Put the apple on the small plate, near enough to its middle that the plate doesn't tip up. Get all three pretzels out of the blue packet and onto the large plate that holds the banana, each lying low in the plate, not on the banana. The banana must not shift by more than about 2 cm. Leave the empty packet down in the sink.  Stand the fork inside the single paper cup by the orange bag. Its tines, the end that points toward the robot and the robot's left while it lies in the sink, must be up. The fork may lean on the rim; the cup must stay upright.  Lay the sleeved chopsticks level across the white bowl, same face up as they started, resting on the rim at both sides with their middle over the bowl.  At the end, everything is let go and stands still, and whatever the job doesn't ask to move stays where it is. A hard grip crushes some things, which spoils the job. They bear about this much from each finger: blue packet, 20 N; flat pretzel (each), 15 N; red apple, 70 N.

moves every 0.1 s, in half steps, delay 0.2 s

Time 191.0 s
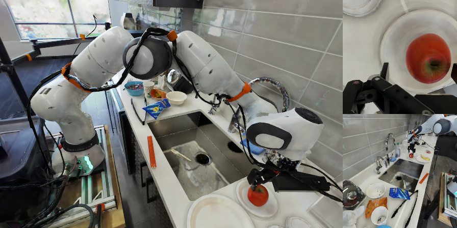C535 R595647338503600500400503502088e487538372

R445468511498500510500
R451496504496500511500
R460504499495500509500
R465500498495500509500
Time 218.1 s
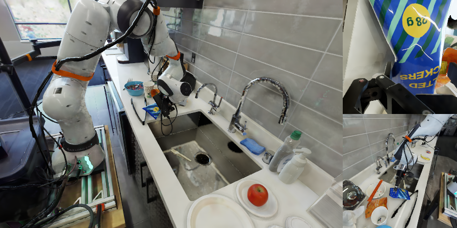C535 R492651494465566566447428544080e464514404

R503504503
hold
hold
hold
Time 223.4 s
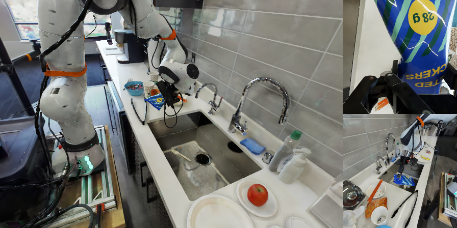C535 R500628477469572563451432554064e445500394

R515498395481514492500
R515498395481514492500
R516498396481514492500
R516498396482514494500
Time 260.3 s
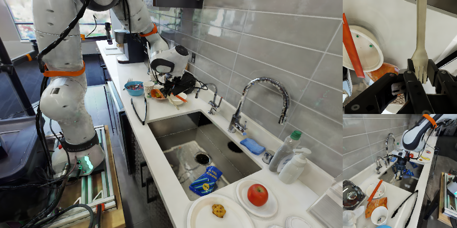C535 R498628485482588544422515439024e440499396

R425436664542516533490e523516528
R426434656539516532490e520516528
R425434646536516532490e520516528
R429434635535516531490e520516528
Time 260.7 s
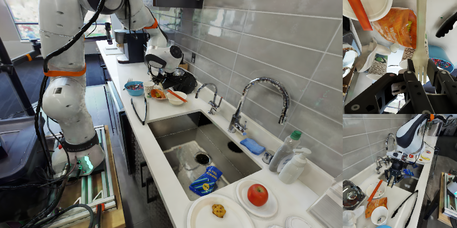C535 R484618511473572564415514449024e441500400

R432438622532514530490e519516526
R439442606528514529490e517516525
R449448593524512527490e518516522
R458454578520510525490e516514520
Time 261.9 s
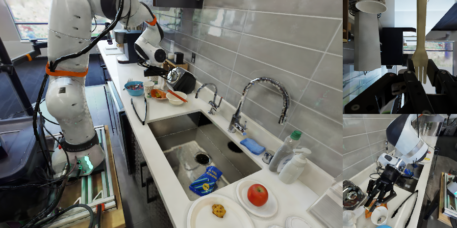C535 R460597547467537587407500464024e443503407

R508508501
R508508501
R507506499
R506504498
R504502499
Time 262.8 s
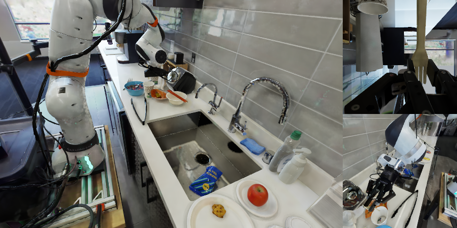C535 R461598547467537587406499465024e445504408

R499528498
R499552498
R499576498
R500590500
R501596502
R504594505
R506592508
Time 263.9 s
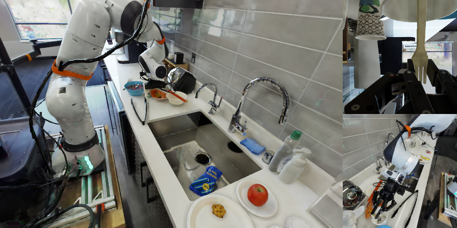C535 R461619546466537587407499464024e456513413

R505550509e501522533
R503534507e490512529
R502522509
R499508508
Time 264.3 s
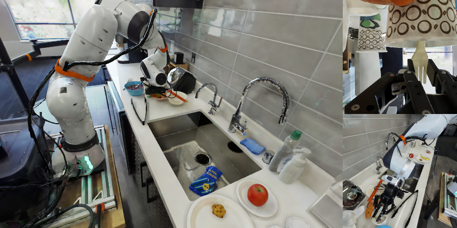C535 R461628546466537587407498465024e460519416

R499502506
R501502504502500499525
R501502502502500499525
R500502503502500499525e479494515
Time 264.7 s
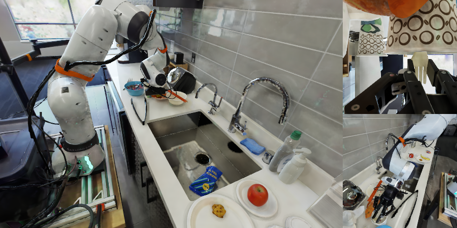C535 R461630546467538586406499465024e460519418

R498502501502500499517e476492515
R497500503502500499507
R497492500
R507466477
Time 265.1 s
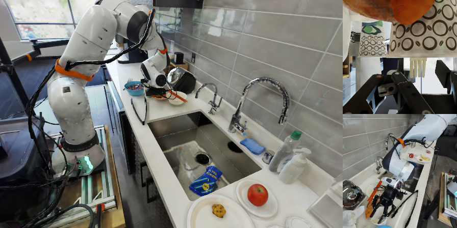C535 R461632547467538587406499465050e459519420

R518446452
R524416431
R522392415
R517374406495500504538
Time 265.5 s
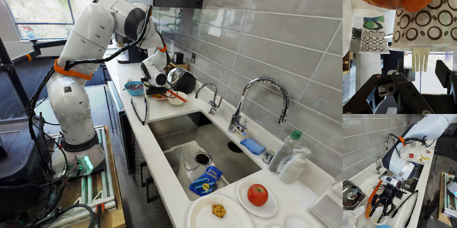C535 R463628547468537587406501465050e456517419

R510364402493498503538
R497402417493496503535
R487446436491496502525
R479488455491496505515
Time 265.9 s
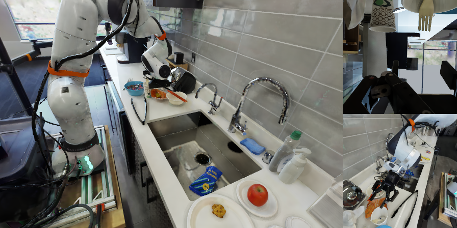C535 R469609538469534589406503466068e448506409

R479512468491496505505
R483518475492496506500
R488516479492496506500
R493508485494498505500
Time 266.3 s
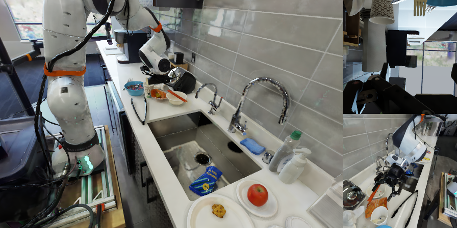C535 R468604534470536588406503466088e441501405

R497502493
R497498497
R497496500
hold
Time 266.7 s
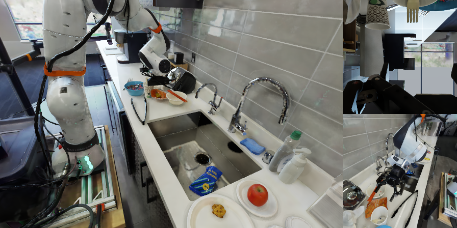C535 R467606532468538587406500465088e441501404

hold
hold
hold
hold
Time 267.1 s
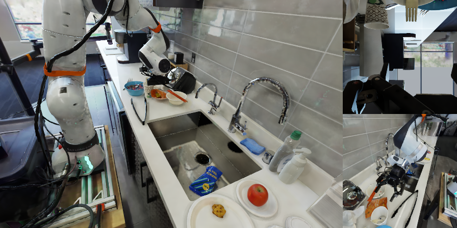C535 R467605532467538587406499465088e441501404

hold
hold
hold
hold
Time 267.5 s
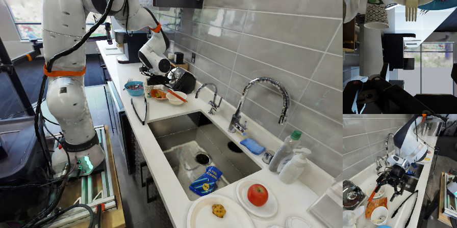C535 R467605532467538587406500465088e440501404

hold
hold
hold
hold
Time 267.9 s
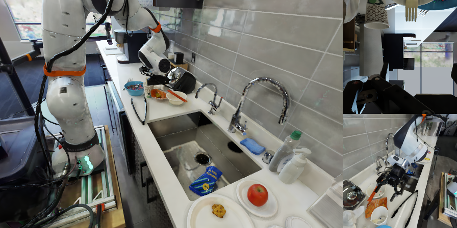C535 R467605532467538587406500465088e440501404

hold
hold
hold
hold
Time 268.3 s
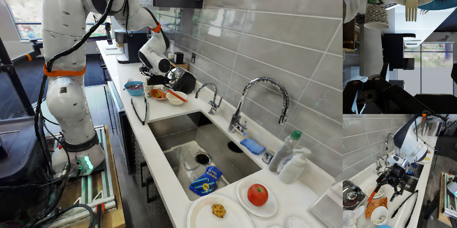C535 R467605532467538587406500465088e440501404

done
